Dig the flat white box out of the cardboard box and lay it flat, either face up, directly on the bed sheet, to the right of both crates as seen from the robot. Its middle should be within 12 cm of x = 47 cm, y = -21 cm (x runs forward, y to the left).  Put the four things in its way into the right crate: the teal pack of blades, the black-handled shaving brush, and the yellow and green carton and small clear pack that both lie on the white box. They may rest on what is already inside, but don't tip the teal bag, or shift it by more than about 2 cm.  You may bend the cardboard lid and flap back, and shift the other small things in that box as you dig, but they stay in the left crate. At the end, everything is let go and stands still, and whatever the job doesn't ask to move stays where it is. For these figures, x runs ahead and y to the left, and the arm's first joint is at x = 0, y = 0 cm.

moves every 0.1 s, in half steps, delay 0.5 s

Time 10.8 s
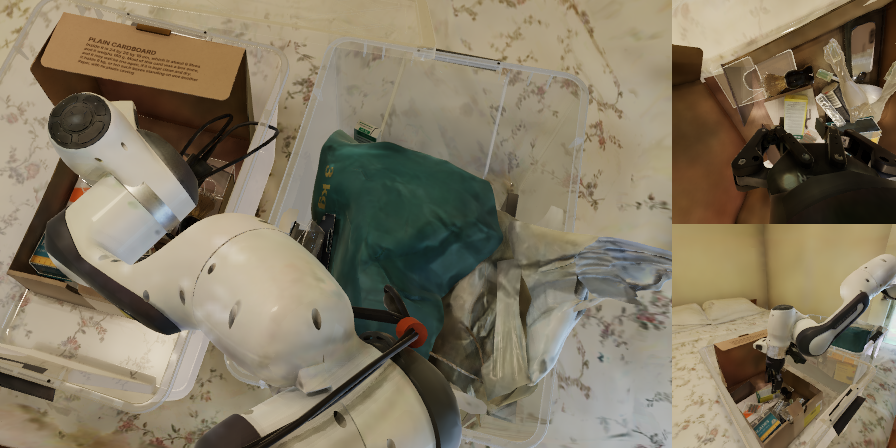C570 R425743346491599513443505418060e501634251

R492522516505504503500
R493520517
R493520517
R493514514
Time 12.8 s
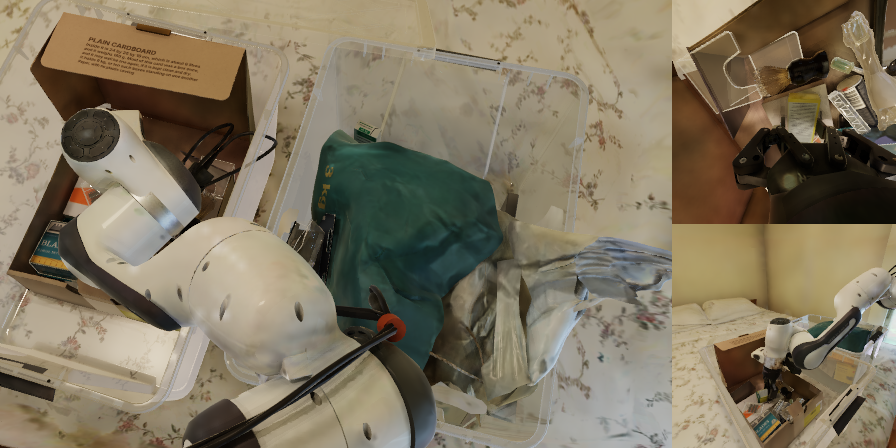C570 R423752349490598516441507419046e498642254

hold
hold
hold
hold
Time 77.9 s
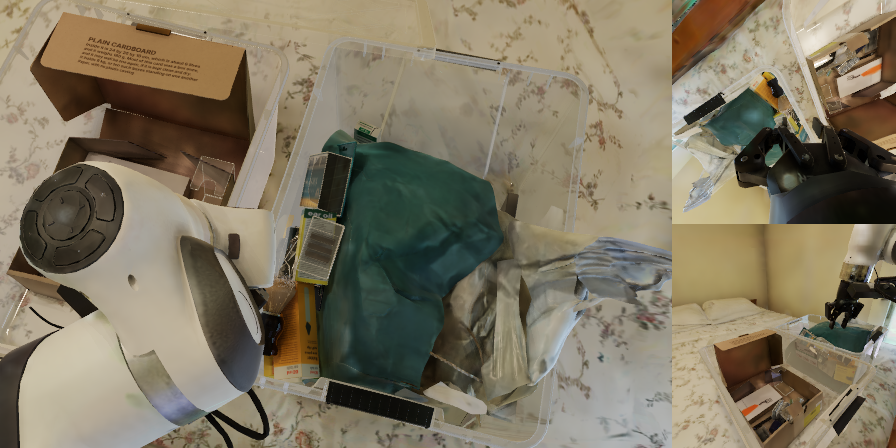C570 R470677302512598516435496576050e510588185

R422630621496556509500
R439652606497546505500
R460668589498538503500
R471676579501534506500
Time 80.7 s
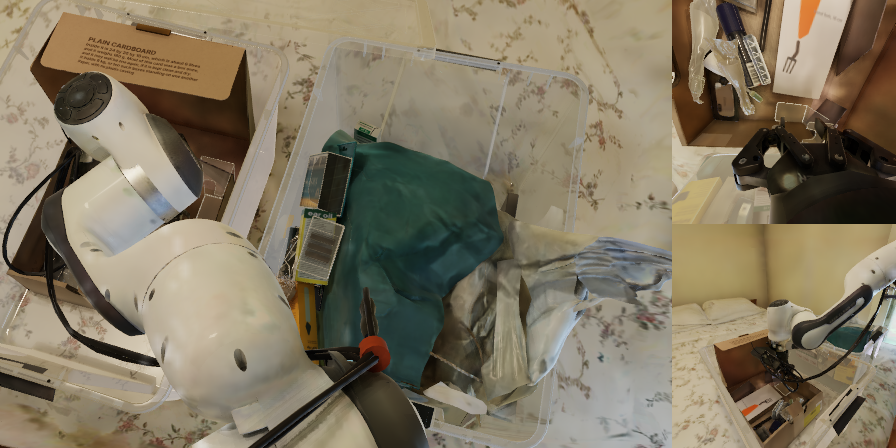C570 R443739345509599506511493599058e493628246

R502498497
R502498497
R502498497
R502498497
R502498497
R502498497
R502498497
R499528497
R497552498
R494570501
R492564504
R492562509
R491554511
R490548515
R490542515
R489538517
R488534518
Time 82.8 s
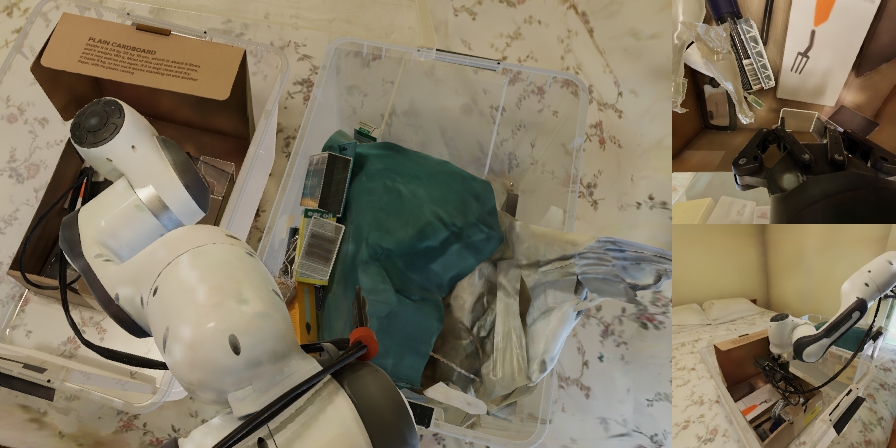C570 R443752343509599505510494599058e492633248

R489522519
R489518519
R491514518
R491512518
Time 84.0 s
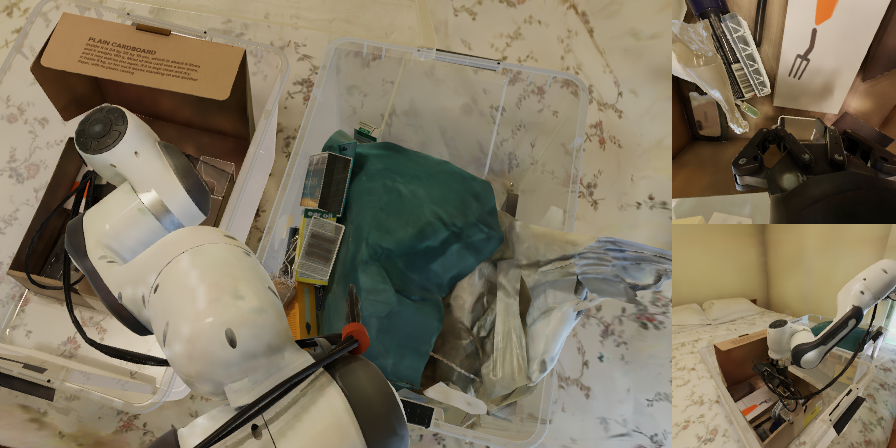C570 R441757345509599506511493599058e490637250

R502498497
R502498497
R502498497
R502498497
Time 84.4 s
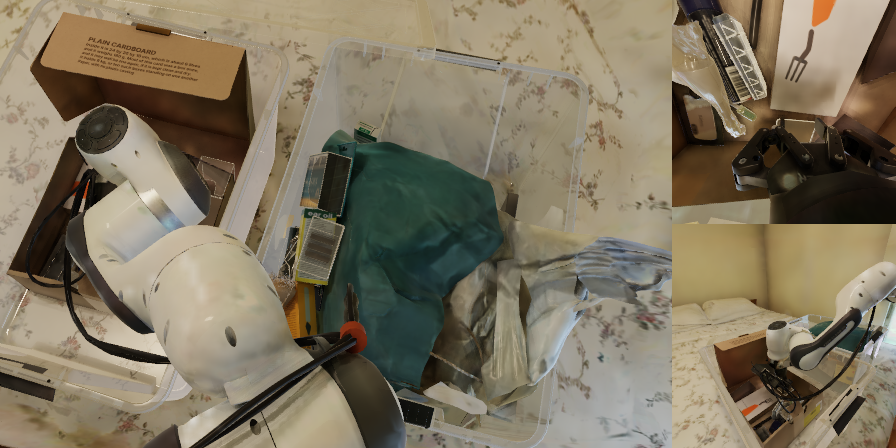C570 R441758346509599507511493599058e490639250

R502498497
R502498497
R502498497
R502498497
R502498497
R502498497
R502498497
R502498497
R502498497
R494504498498504511500
R484510502497508522500
R479512503496508524500
R473512504496506521500
R469510503496502517500
R461510505497500512500
R457510507498500511500
R456512512498500511500
R454512515499500509500
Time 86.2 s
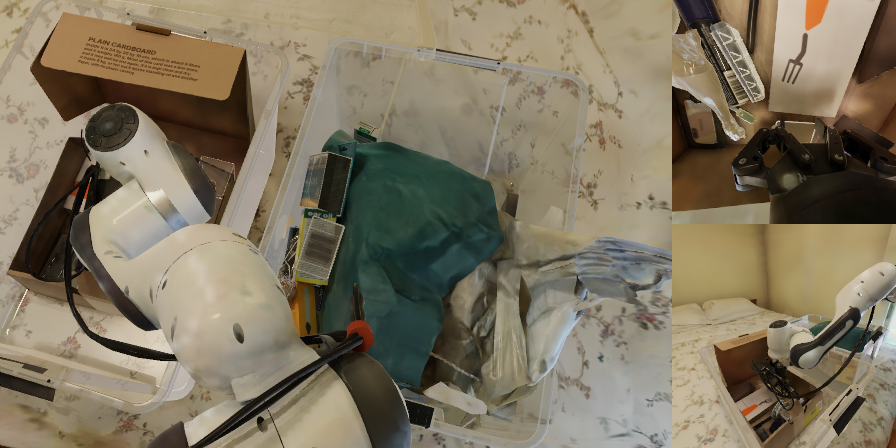C570 R440758347504600506515494599058e491639251

R450512514499500509500
R451512513497500508500
R457512510497500508500
R463510509497500508500
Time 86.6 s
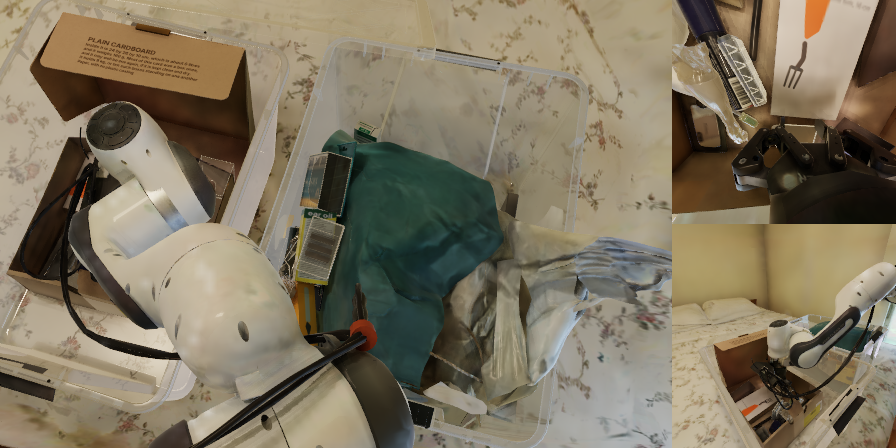C570 R438758346502600506516494599058e492639251

R466510508497500508500
R467510507497500508500
R467510507497500508500
R468508508497500508500
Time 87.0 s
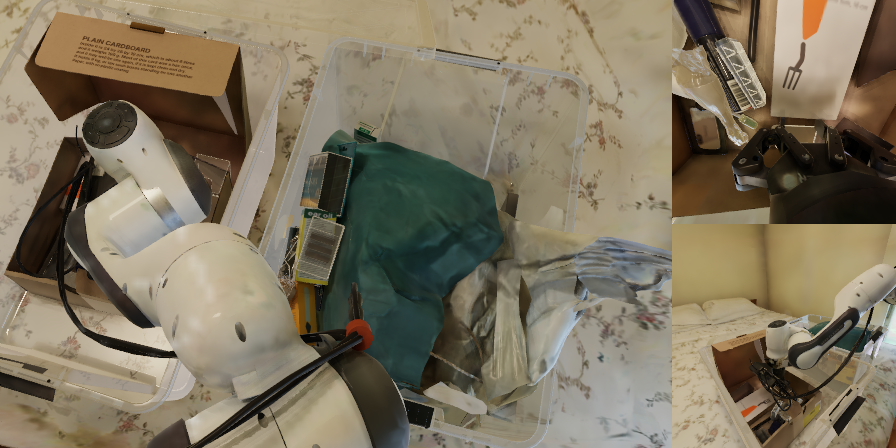C570 R436758347501600506516494599058e491640251

R476504508500498507500
R480500508501498506500
R484498506
R487496506
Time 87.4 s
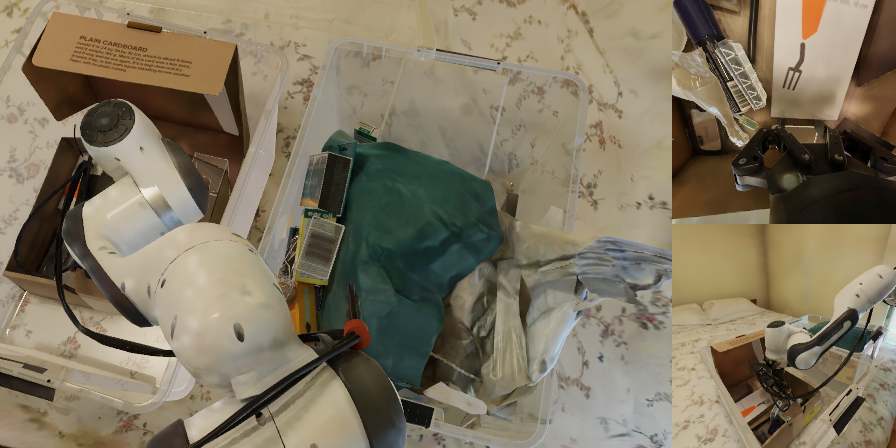C570 R435759347501600505516495599058e490642251

R487494506
R488494504
R488494504
R488494504
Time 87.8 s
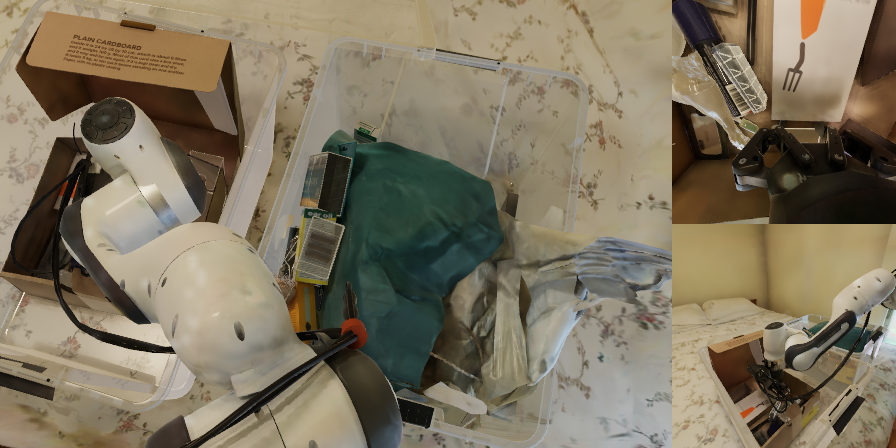C570 R433760347500600504517496598058e490644252

R489492502
R489490502
R490484501
R491480499
R494474498503496502500
R494468498506496502500
R495466497506496502500
R495464497509496501500
R495464497512498501500
R496464495513498499500
R499464494516498498500
R503464495517498497500
R506464494518498495500
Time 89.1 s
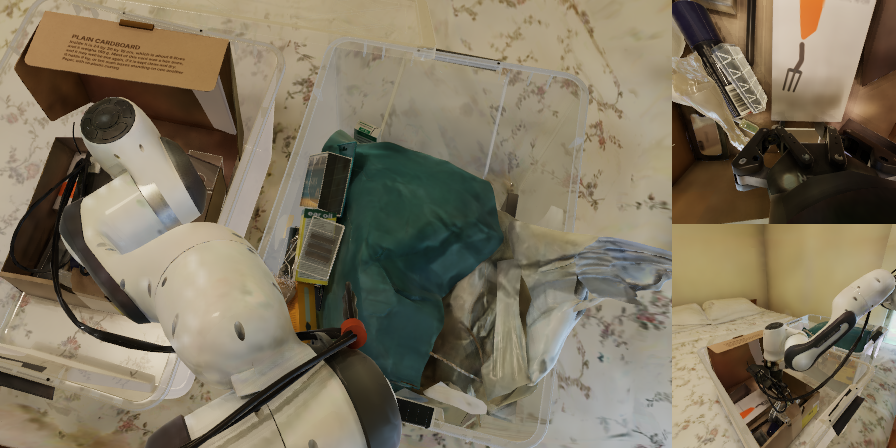C570 R433760348499600504517496598058e490644252

R506462494518500495500
R504460493518500495500
R504460493518500495500
R504458493518500495500
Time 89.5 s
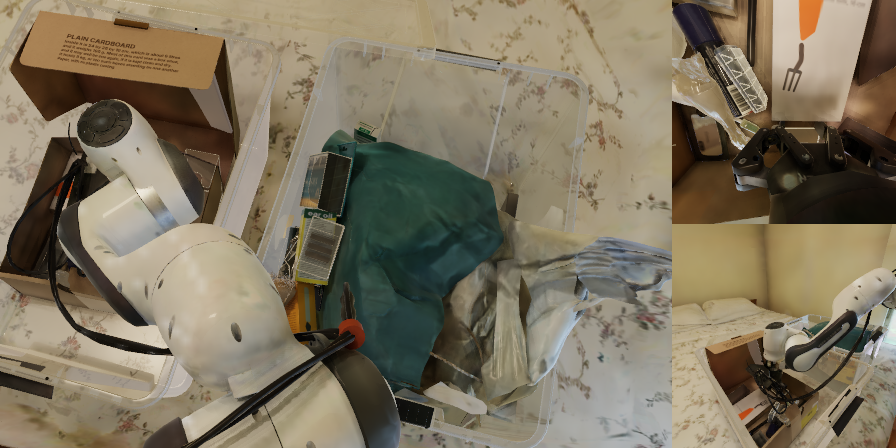C570 R432759348499600507516493598058e489643251

R504460493518500495500
R504460493518498495500
R504460493519498496500
R503460495518498498500
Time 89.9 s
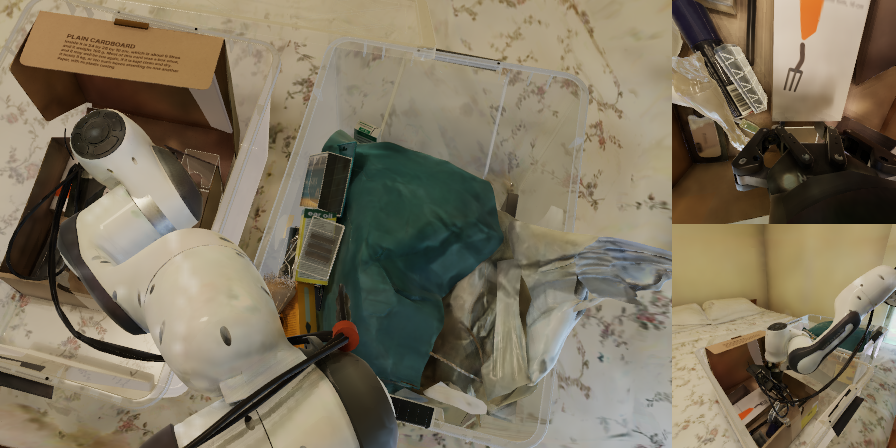C570 R432758348501599512516488598058e488641250

R503458495518500498500
R502458494518500498500
R502458494518498498500
R502458494518498498500
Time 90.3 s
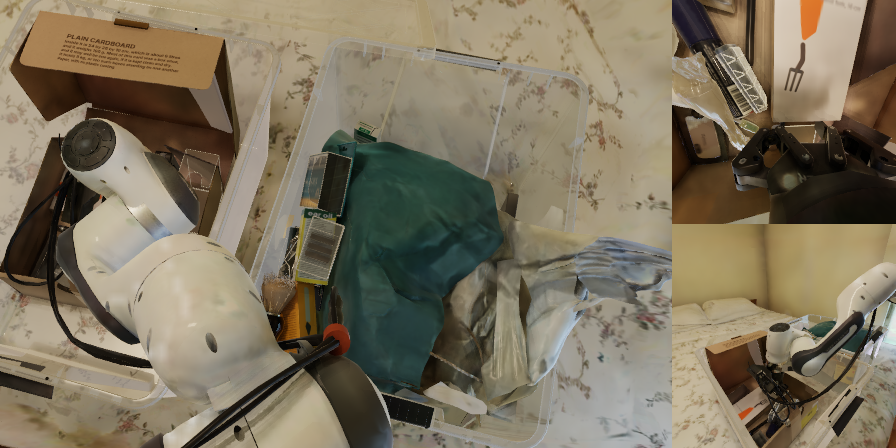C570 R432757348503599516516483597058e487638249

R502458494518498498500
R500456493518500498500
R500456493517502499500e480452462
R498456492519502501500e476452460
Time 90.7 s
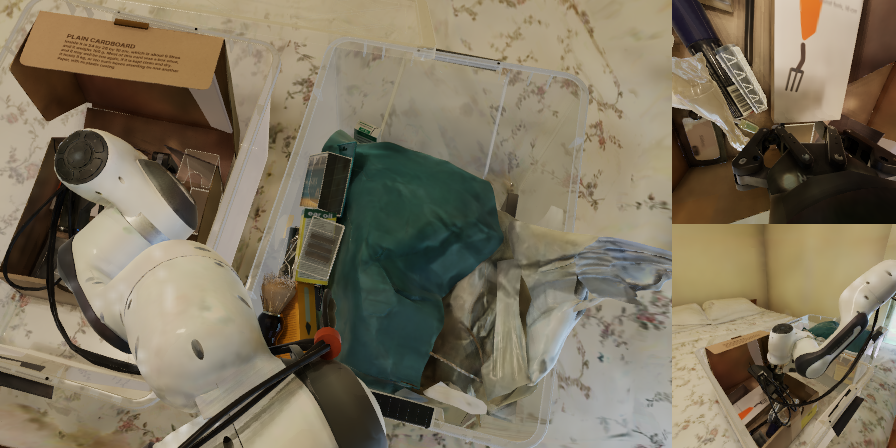C570 R432756349505598521516478596058e486636247

R498456492518504502500
R497456491517506507500
R498454489515506510500
R498454489514508512500
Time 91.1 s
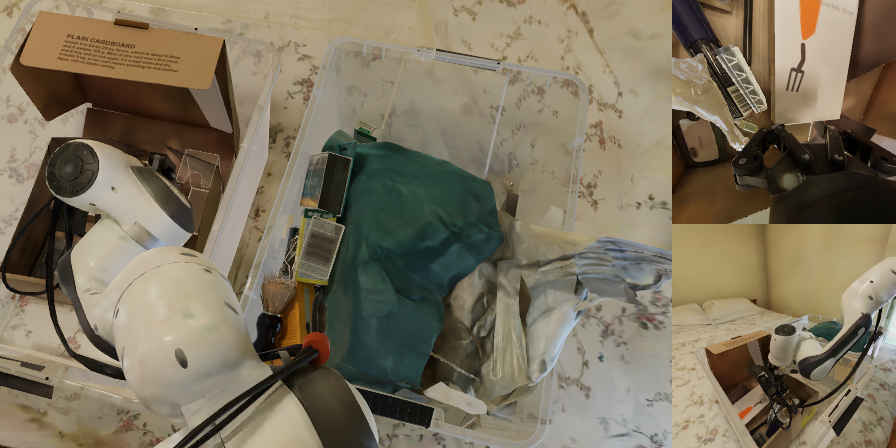C570 R432754349507596526516473595058e484634245

R500450493514510512500e485454461
R502448494512512511500e482456459
R500446493511512512500
R499444494510508514500
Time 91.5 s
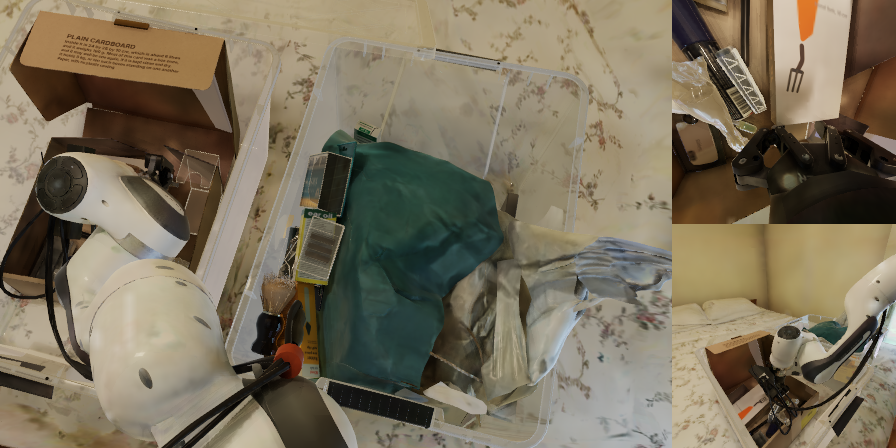C570 R432753349509595531517468593058e480633242

R499442497511508517500
R498438499511506517500e504454469
R497436498509504516500e502454468
R496434499509502516500
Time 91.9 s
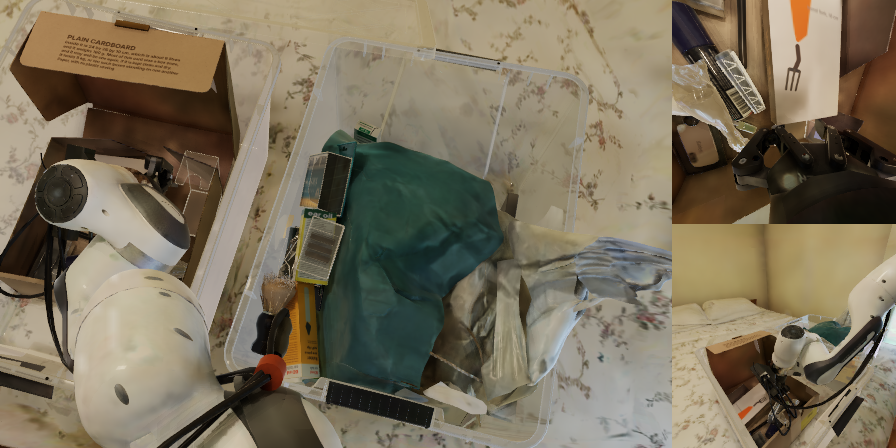C570 R431751348508594534521466591058e478630240

R494432501509500516500
R492432504509498518507
R490434508509498518507
R488436511508498520509
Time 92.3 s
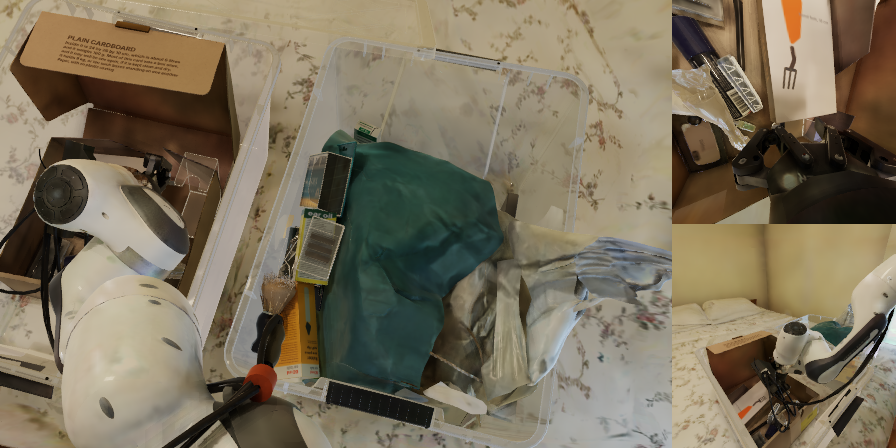C570 R431747348505594535525465590058e478628238

R484440509506498521505
R477440513507498522509e520472492
R471444514508498520506e517478492
R464442517511496519510
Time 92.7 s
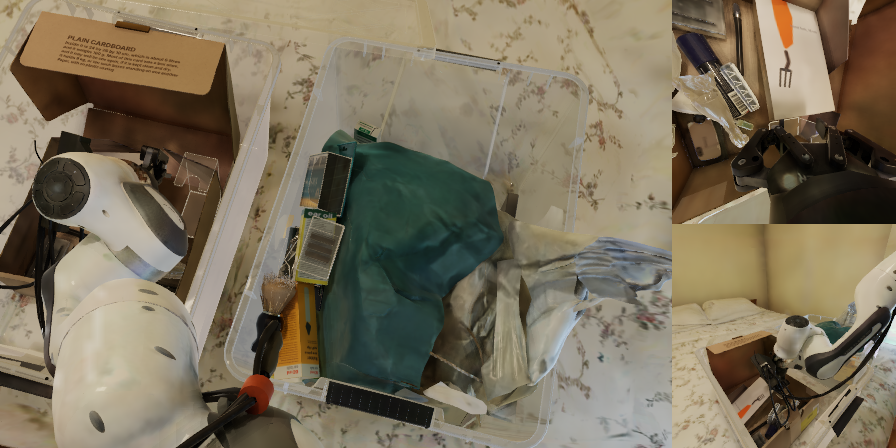C570 R430742350501593537526464590065e478625236

R466444518513498516506
R487456516511498512500
R508468510507500507500
R522478507
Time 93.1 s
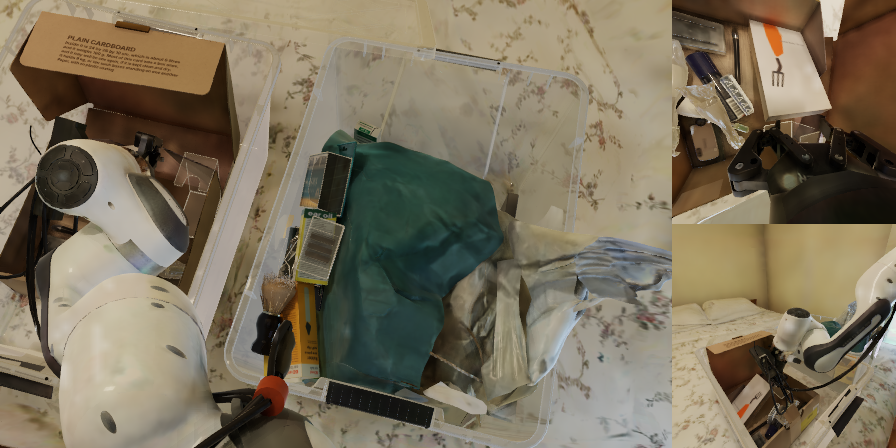C570 R427735353494592539527464589076e480624236

R526482505
R528484504
R528484504
R528486502
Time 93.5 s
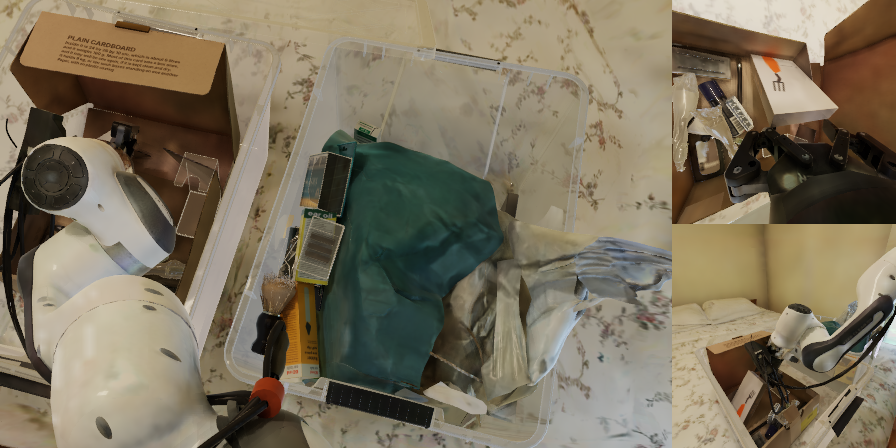C570 R419731354487589543527462588082e479624236

R524488497
R516492491
R506496487
R501498488
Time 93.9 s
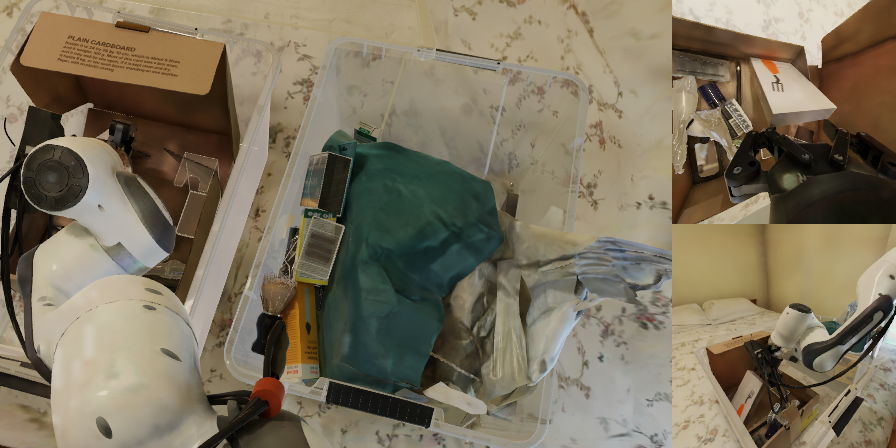C570 R419730355486589544528461588082e480623236

R498502492
hold
hold
hold
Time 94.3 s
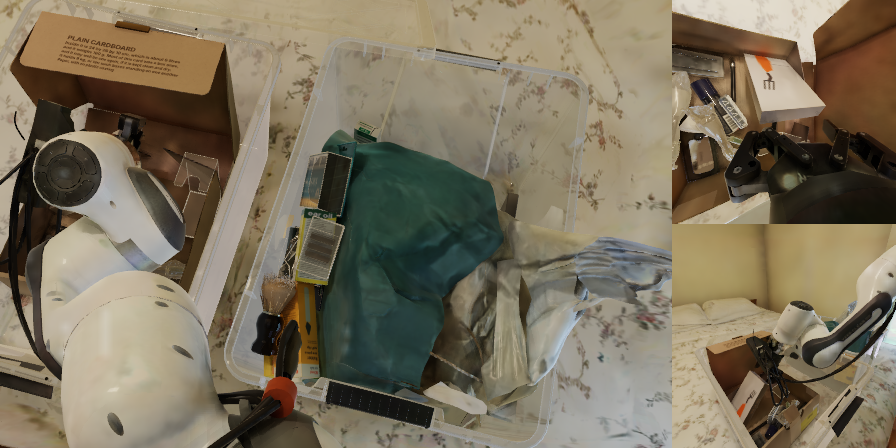C570 R422728356486589544529461587082e481622236

hold
R498500503
R498500503
R498500503
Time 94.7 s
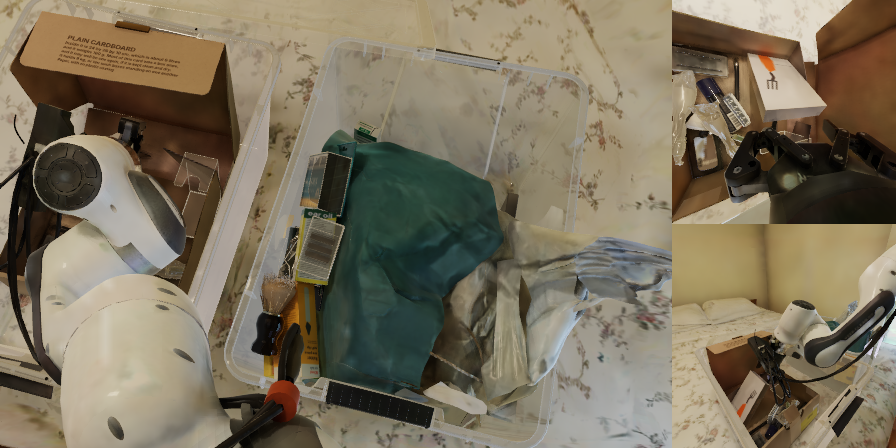C570 R422728354486589544529461588082e481621235

R498500503
R498500503
R498500503
R498500503
R498500503
R499500504
R494500501
R491500499501496498500
R481492504504484493500
R471484512508472488500
R461480515511456483500
R454478518512444479500
R454484518510438478500
R458490520507436478500
R462494518504434479500
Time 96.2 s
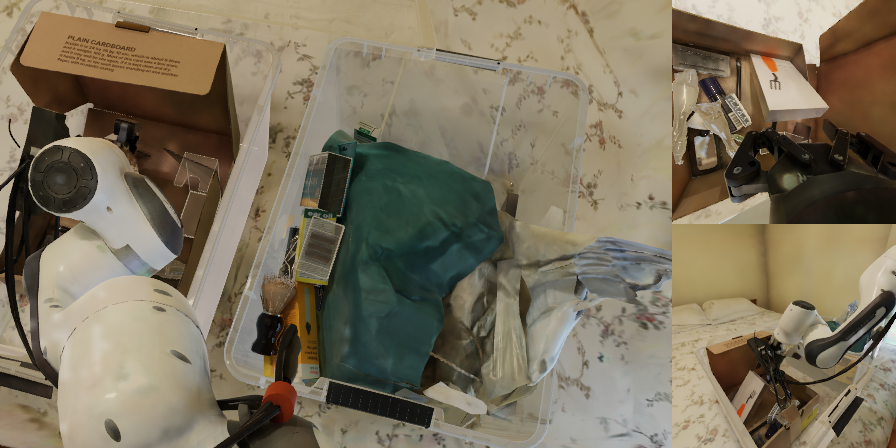C570 R420727354486588545522459589082e481621235

R462496518503432481500
R459498514504428483500
R458498513504426483500
R458498508504424486500
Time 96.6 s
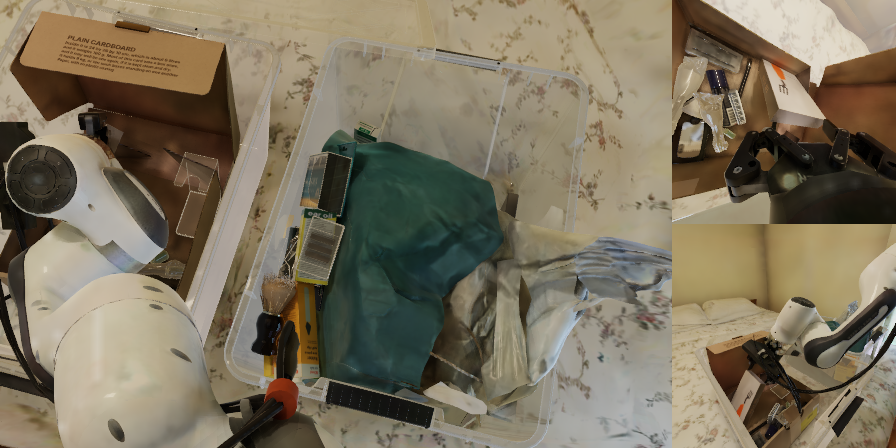C570 R413723355481587546490452587082e483622236

R458500506504422486500
R459500504504422486500
R458502501504422486500
R458510498506422484500
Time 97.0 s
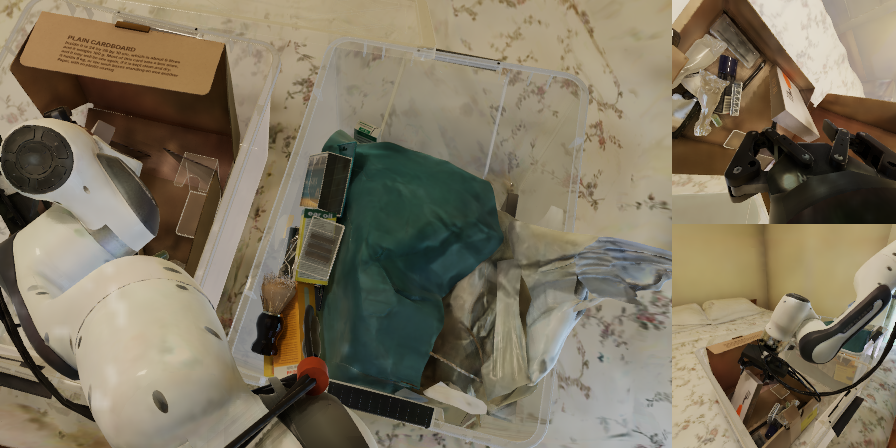C570 R406721355474588540455452575082e487624241

R455516496507420483500
R468524501503442485488
R482530505499466487488
R504524508498486492486
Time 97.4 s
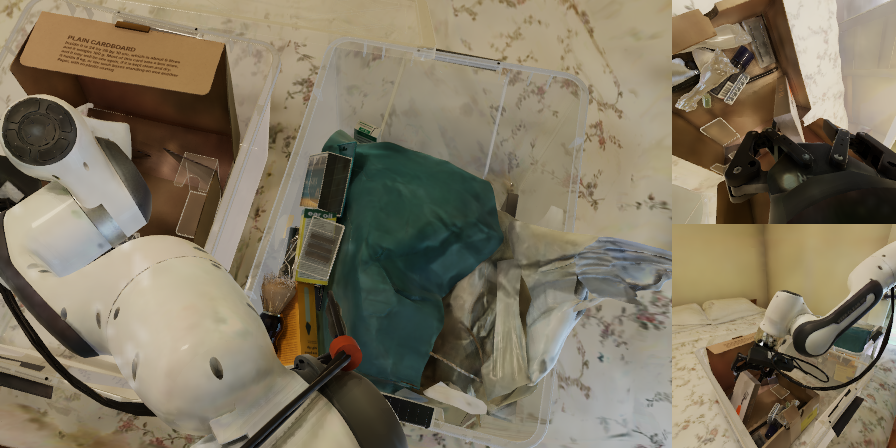C570 R399720353466589531425455549082e490629245

R521516504499494494494
R529510500498496496482
R536506497498498496486
R535508494498498496476
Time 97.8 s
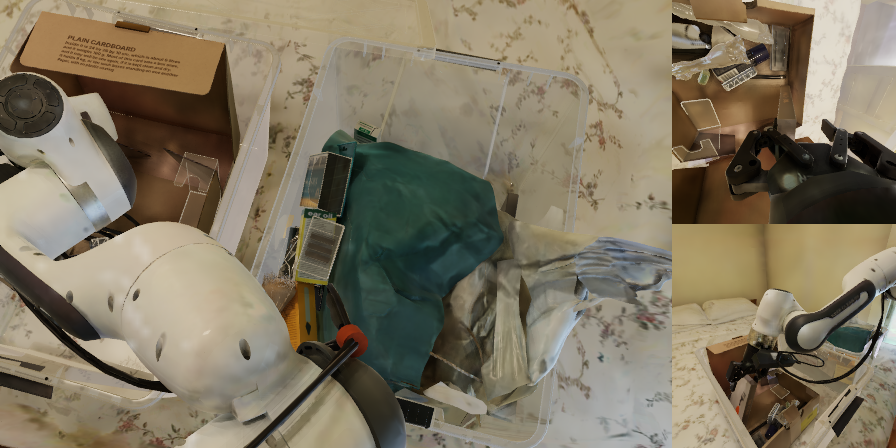C570 R394721351465591522411461521070e491634248

R530506491497498498486
R522504488497498498460
R516500487498498499460
R514500486498498499464
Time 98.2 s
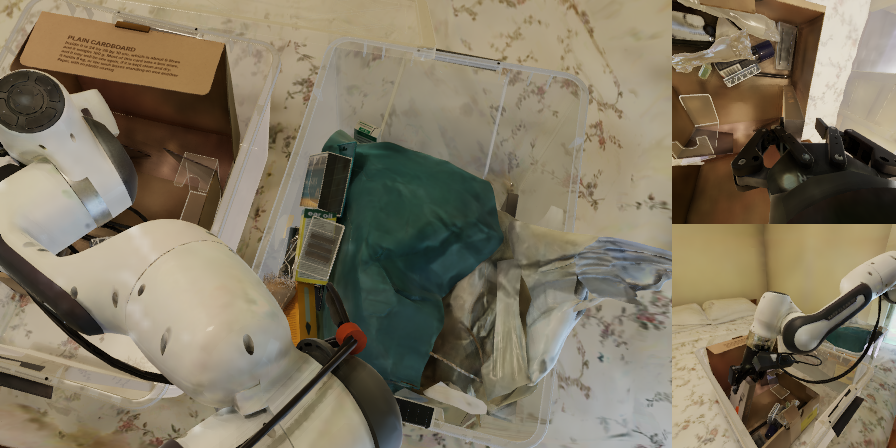C570 R396723352466591522410462519050e491636249

R513498487499498497471
R513498487499498497472
R512498489499498497472
R511498491
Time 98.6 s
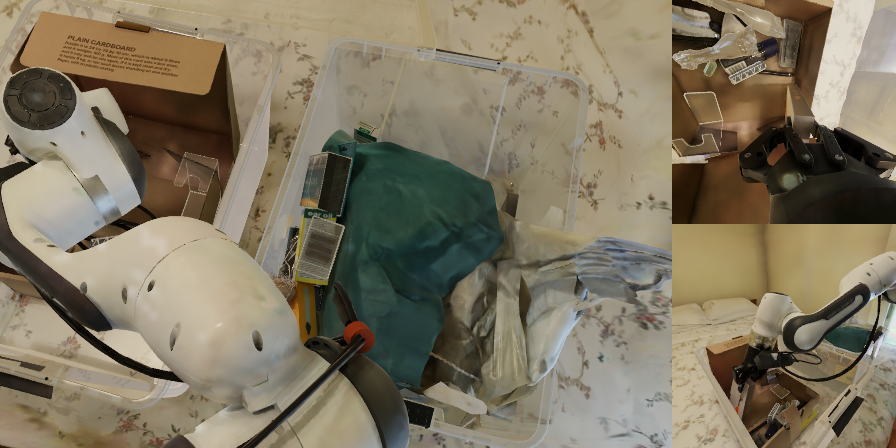C570 R398724353466592521410462519029e492635249

R508498496
R504498498
hold
hold
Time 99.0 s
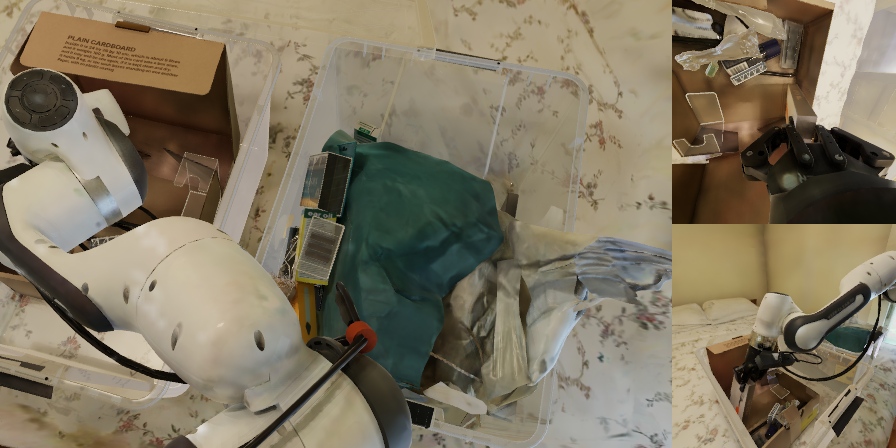C570 R398724352466592521409463519028e493635249

R498498503
R499498504
R499498504
R498498503
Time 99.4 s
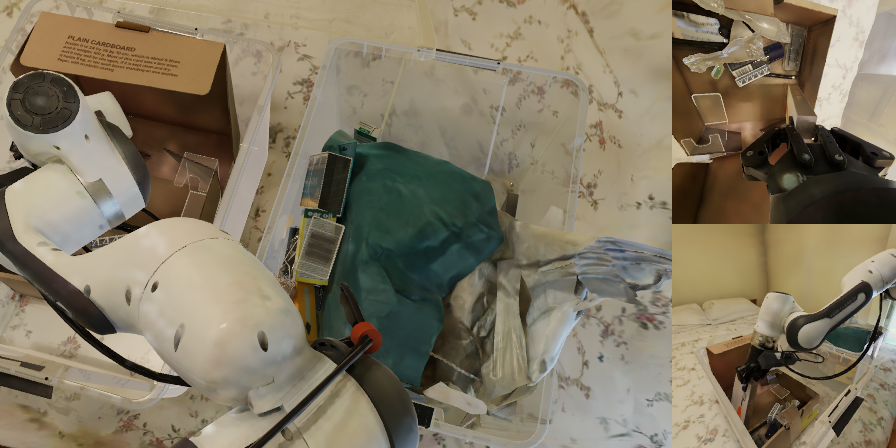C570 R400724351467592520409463519028e493633249

R499498504
R498500503
R498498503
R498498503
R498500503
R498500503
R498498503
R498498503
R498498503
R498500503
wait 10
R502476494499502497490
R506450487501506496490
R518416473501510491490
R531388461500514486490
R570390431496512471490
R605404407493508457490
R639436389490506447490
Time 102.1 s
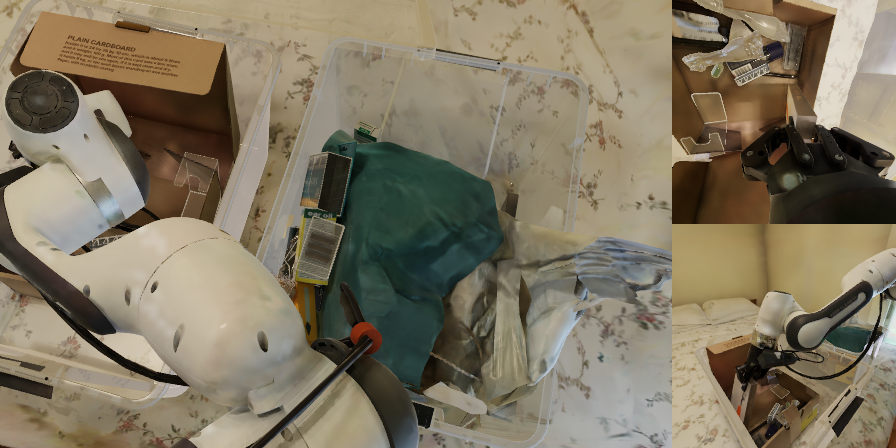C570 R399722351467592521409463519028e493632248

R660462383487506443490
R665490394488504449490
R661508406491504456490
R646518422492504466490
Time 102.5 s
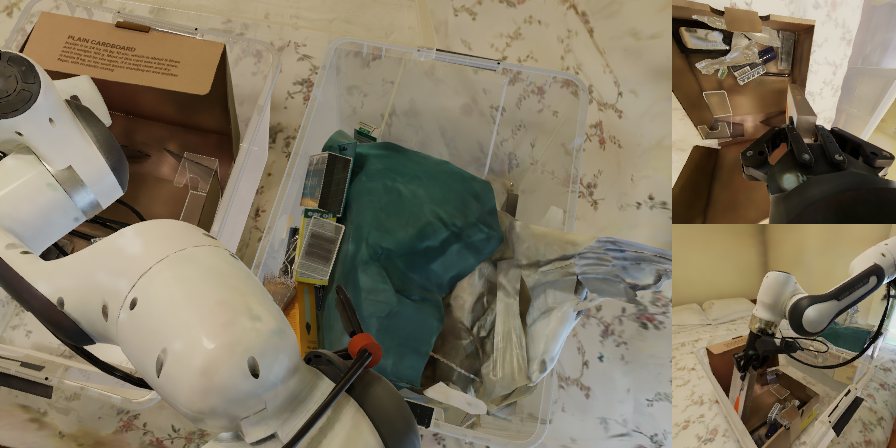C570 R402707347475594522407470523028e494623242

R629520432493504471490
R607512444494502479490
R592506453497502486490
R578500458498502489490
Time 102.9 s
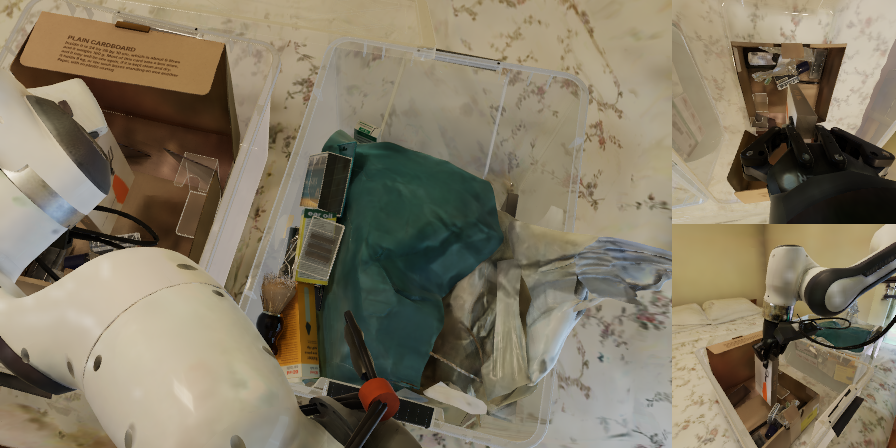C570 R420702335498599517403494524028e496612234

R573496462498500492490
R569496465
R568496466
R568498466
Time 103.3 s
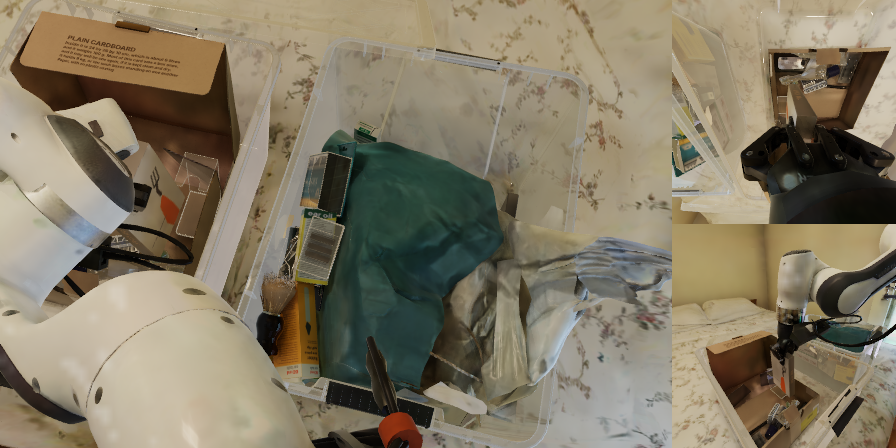C570 R433705330508599514403504526028e499607229

R571500466
R563500467
R553500468
R544500470
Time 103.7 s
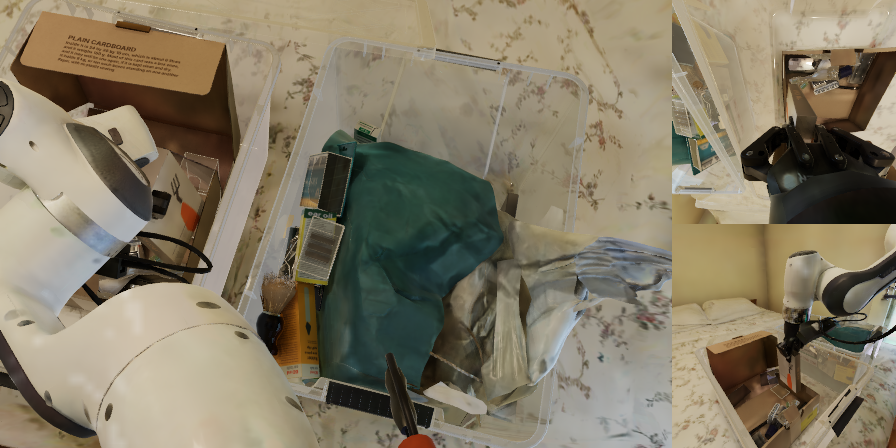C570 R439705328510598514404506526028e501604226

R538502472
R535502473
R535502473
R532502473
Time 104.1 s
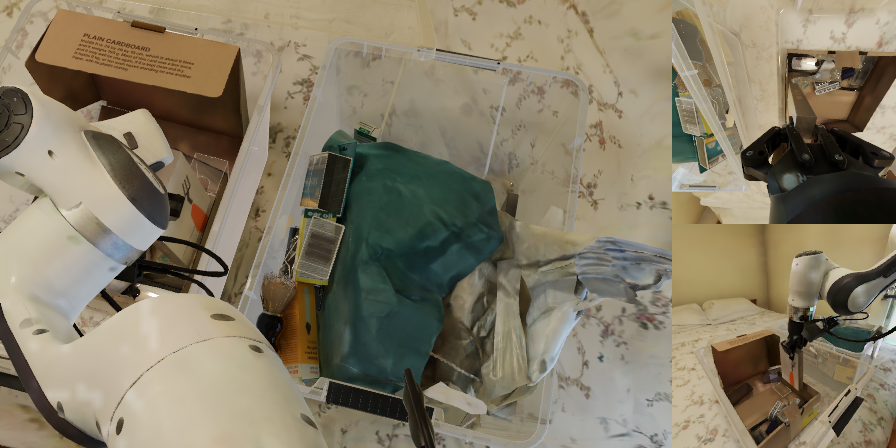C570 R443705327510598515404506526028e502602224

R524504478
R517506482
R511506488
R510506492
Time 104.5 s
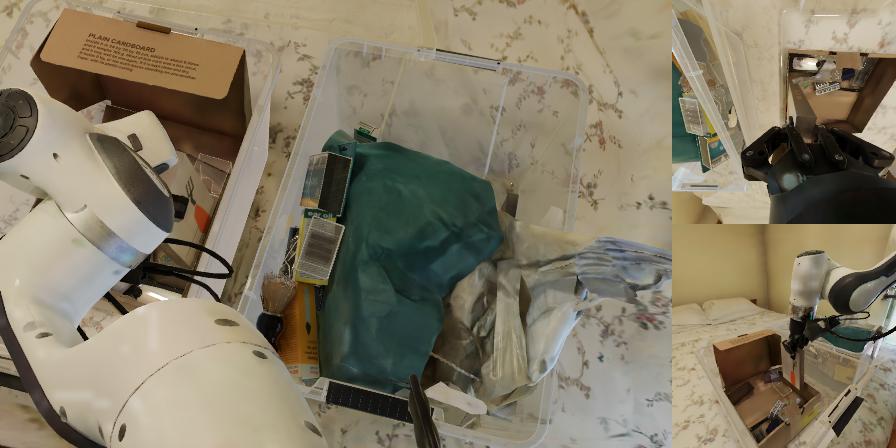C570 R445704326510598515404506526028e503601223

R508506496
R507506497
R507506497
R506506499
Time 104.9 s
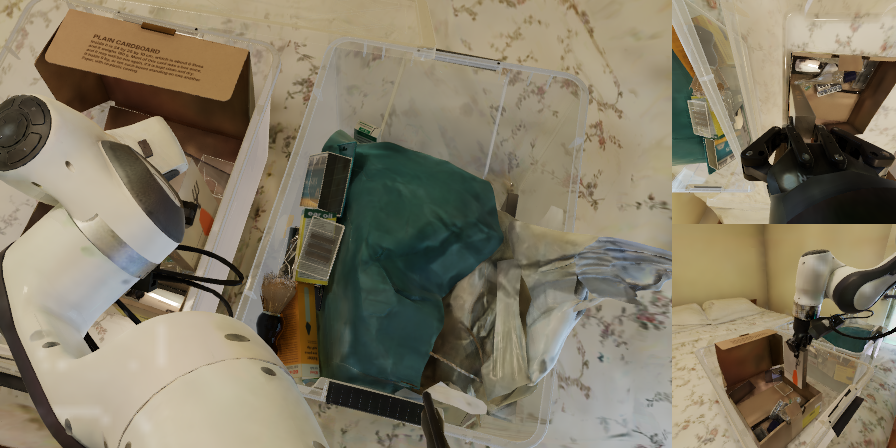C570 R447704324510598515404506526029e504599221

R497482501
R487458501
R478420497497500505490
R468386498497500512490
R465350491497498534490
R461330486498494554490
R476324482496492567490
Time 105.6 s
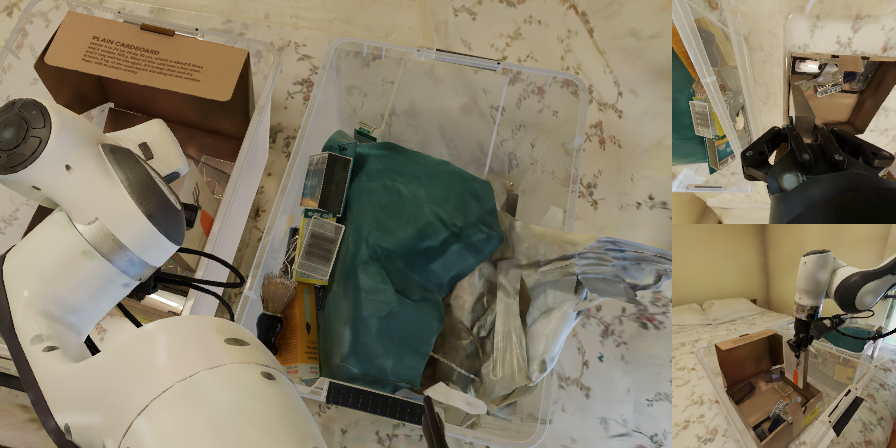C570 R447703323510598515403506525029e504598219

R493330474497492570490
R524348463503508560490
R547364455508522549490
R581388443510538536490
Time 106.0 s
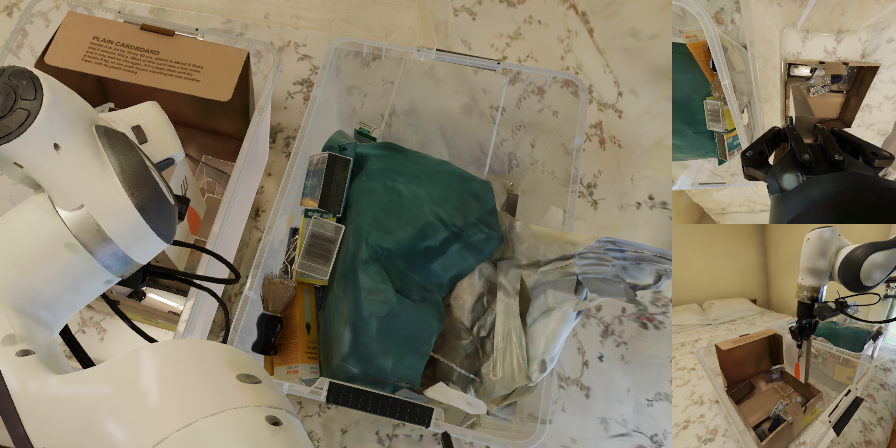C570 R444686321497599512404494526029e506595211

R605404436512548525490
R628426431511552519490
R638440431511552517490
R644452432509550511490
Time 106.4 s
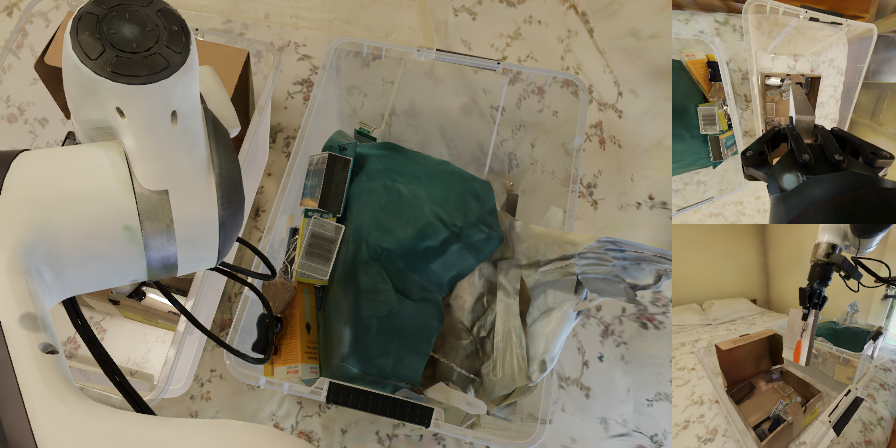C570 R448661316464593512412462529029e510589194

R643460437507548507490e474530370
R644466440506544506490e468532390
R643470441502540504490
R644472442502538504490
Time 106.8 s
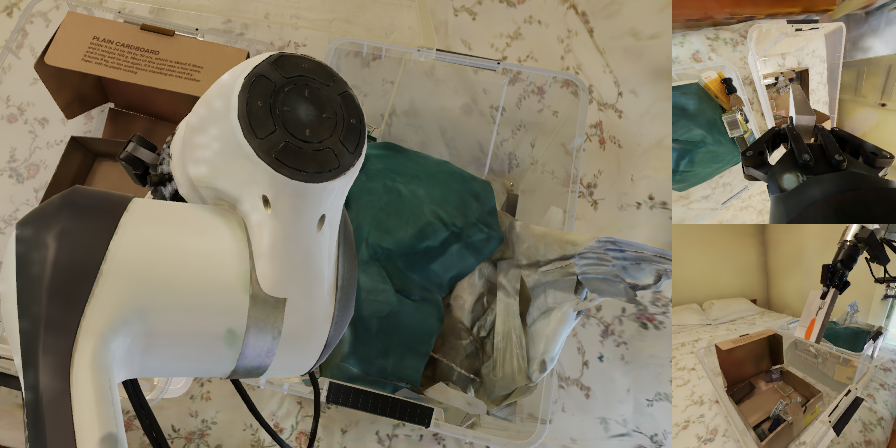C570 R468649306458587525426451546029e510588172

R646474444501536503490
R649474446500534500490
R654476446499532497490
R657476449499532497490
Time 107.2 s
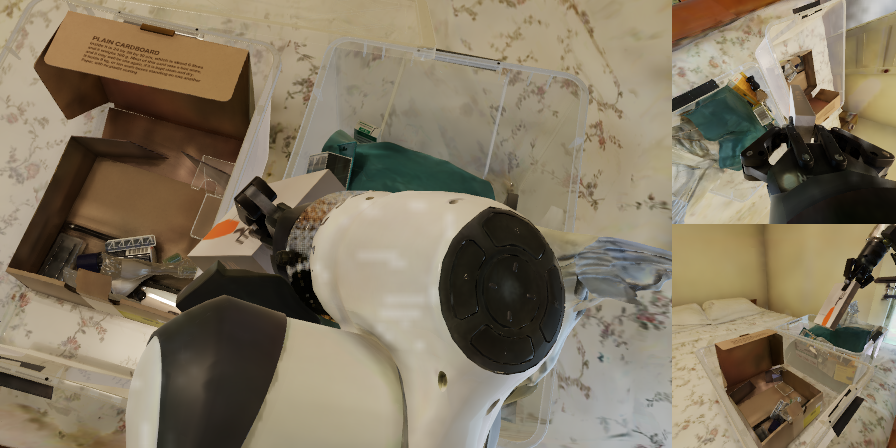C570 R493646295463585536439448560028e508592152

R659476450499530497490
R662478452499530497490
R666480452498530496490
R670486455500530493490
